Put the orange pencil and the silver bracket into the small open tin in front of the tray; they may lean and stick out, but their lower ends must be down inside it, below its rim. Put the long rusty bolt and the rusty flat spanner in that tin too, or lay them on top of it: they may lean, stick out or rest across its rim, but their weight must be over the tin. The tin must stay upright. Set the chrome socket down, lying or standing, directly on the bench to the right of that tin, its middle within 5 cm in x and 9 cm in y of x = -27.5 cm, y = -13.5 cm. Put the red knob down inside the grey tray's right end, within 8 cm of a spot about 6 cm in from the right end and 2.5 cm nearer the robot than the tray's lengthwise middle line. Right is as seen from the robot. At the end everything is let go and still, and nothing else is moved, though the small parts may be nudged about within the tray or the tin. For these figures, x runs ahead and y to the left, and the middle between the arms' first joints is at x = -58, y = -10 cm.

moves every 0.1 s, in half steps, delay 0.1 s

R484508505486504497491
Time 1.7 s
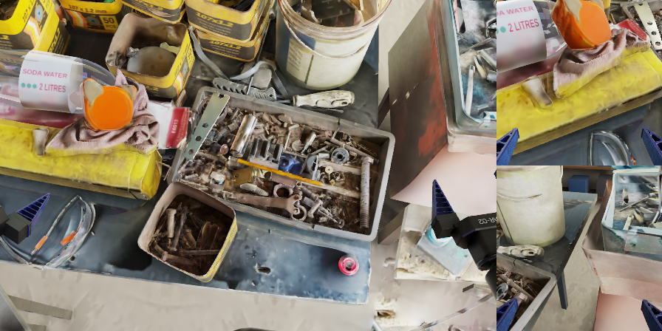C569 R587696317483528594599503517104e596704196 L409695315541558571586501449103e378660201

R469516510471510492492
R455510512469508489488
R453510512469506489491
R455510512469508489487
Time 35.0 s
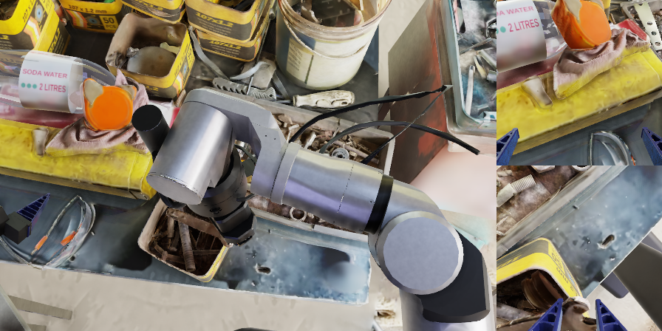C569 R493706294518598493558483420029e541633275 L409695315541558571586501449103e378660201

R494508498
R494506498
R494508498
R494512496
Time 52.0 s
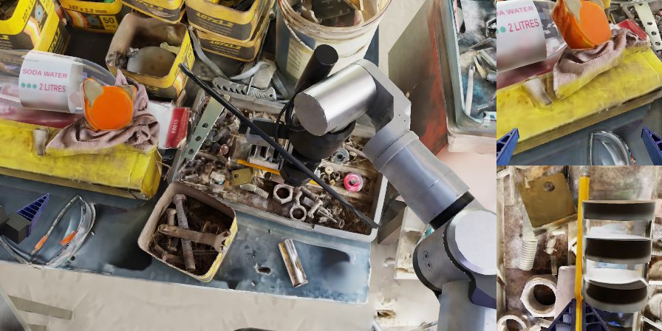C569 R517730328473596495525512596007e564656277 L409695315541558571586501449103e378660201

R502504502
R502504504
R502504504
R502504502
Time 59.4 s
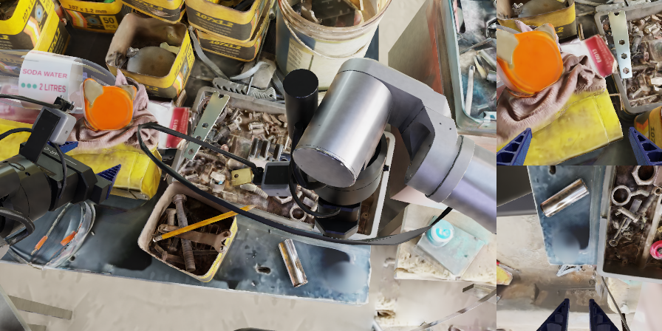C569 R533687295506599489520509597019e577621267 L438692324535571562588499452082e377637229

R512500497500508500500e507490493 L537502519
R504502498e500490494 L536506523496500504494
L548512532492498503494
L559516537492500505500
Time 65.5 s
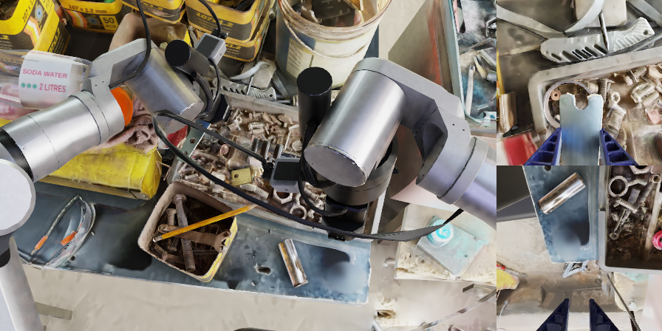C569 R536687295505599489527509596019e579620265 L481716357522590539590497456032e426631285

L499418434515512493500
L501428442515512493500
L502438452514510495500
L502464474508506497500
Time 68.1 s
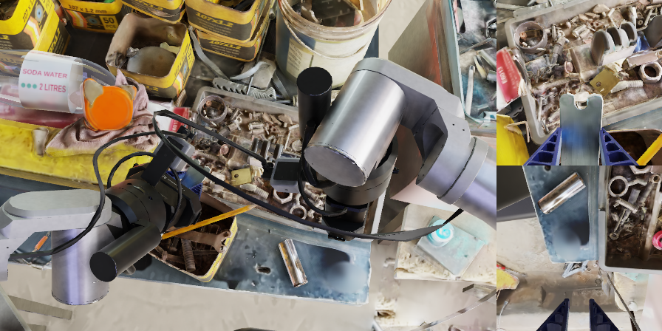C569 R536687295505599489527509596019e579620265 L476701317538574556583501444032e394622259

L500522496
L500518496
L500510496
L500510496
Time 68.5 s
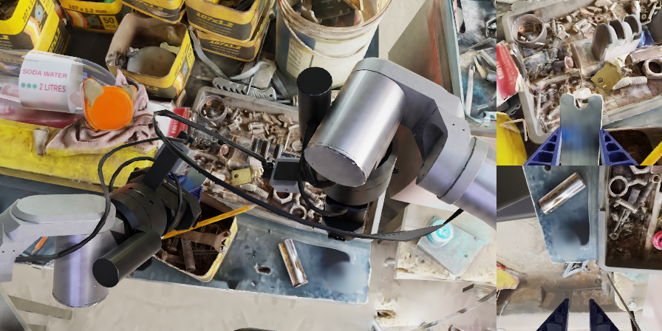C569 R536687295505599489527509596019e579620265 L475705317537574556583501444032e394624260

L502510498
L502512498
L500512498
L500512498
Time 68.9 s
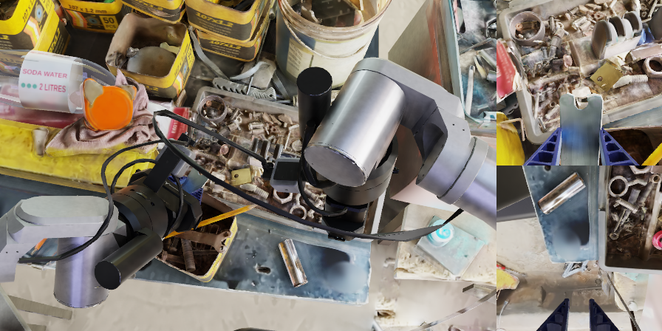C569 R536687295505599489527509596019e579620265 L476707317537574556583501444032e394624261

L500510498500502500514
L500506498500502500513
L500504498498500500508
hold
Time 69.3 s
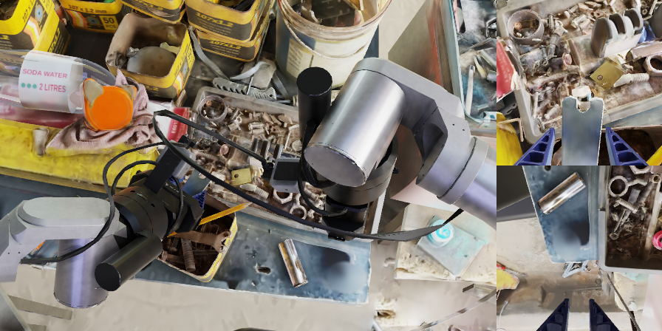C569 R536687295505599489527509596019e579620265 L476708317538573556582501443044e394625261

hold
hold
hold
L494476496
L491452489
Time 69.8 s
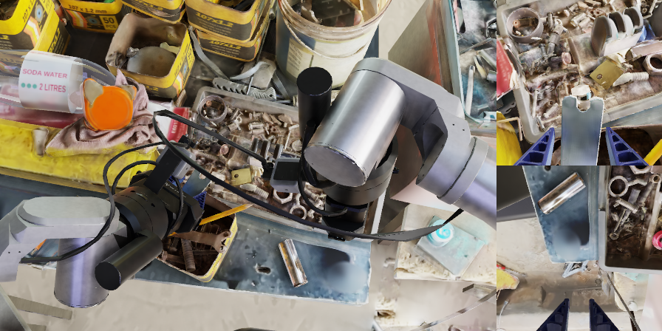C569 R536687295505599489527509596019e579620265 L475708316538574555582501443044e394624260

L472430496
L456422502
L451438514
L456458519
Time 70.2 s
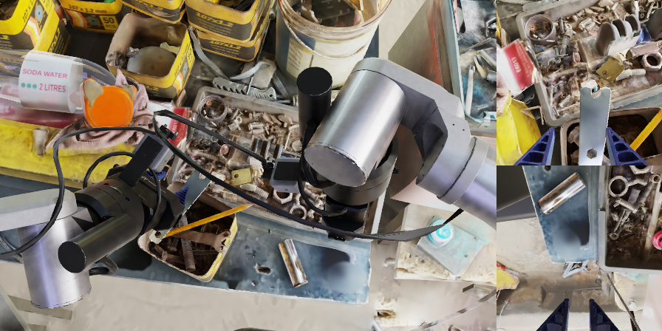C569 R536687295505599489527509596019e579620265 L470697314538575555582501443044e388624250

L463472515
L467474513
L473480512
L477482510
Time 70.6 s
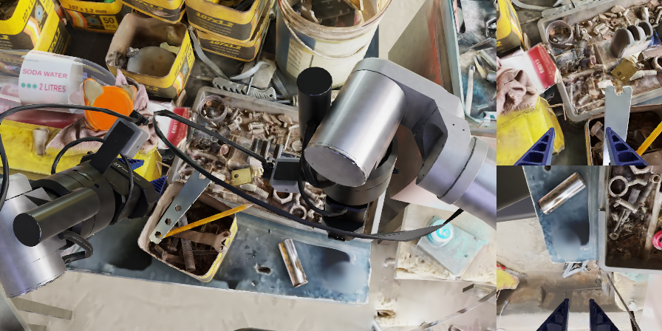C569 R536687295505599489527509596019e579620265 L461690317538574555582501443044e383627243

L488488505
L496494504
hold
hold
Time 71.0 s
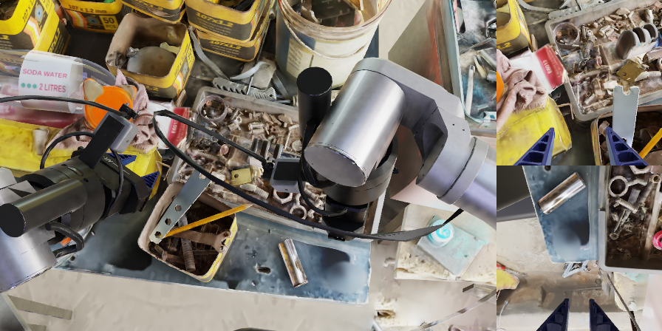C569 R536687295505599489527509596019e579620265 L459689318538574556582501443044e382628241

hold
hold
hold
hold
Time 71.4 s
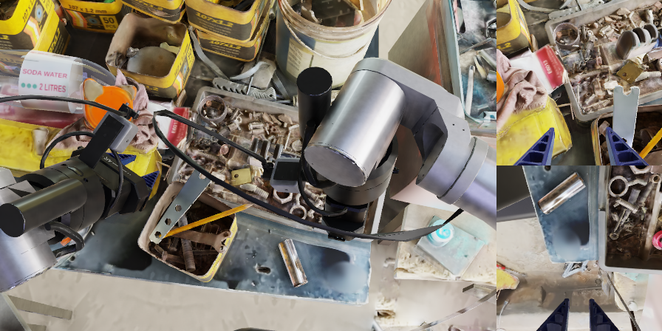C569 R536687295505599489527509596019e579620265 L459689318538574556582501443044e382628241

hold
hold
hold
hold
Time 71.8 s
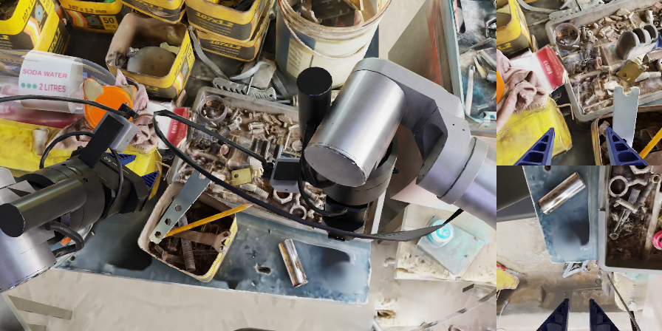C569 R536687295505599489527509596019e579620265 L459688318538574556582501443044e382628241

hold
hold
hold
hold
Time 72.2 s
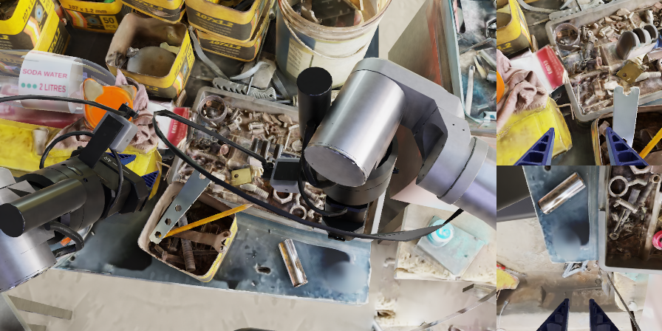C569 R536687295505599489527509596019e579620265 L459688318538574556582501443044e382628241

done
